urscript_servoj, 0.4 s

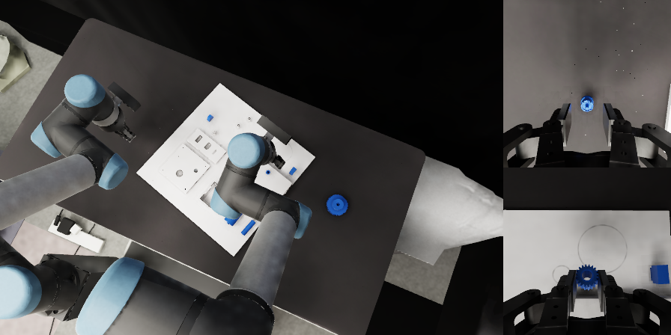R joints -182 -70 120 -160 -95 14, 576 -159 74, 33 -11 -94, -29 -96 1, 19. L joints -195 -78 126 -138 -90 2, 471 259 53, 0 0 -100, -30 -96 0, 30. Camera 269 -231 1130, 22 9 -97, 39 -92 0
servoj([-3.1756, -1.2165, 2.0993, -2.7904, -1.6620, 0.2411]) # right
rq_move(197) # right
servoj([-3.4108, -1.3582, 2.1969, -2.4075, -1.5720, 0.0310]) # left
rq_move(165) # left

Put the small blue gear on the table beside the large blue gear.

servoj([-3.2728, -1.2312, 1.9580, -2.3812, -1.5853, 0.1489]) # right
rq_move(254) # right
